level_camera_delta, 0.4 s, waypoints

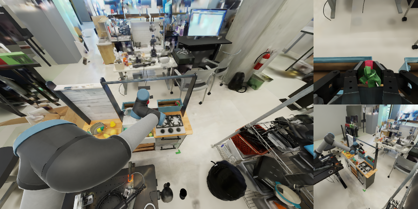R -101 632 590, -6 78 63, 100 1 9, 19. Camera 904, 0 78 63, 100 0 0

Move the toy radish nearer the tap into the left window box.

R448510494502500499481
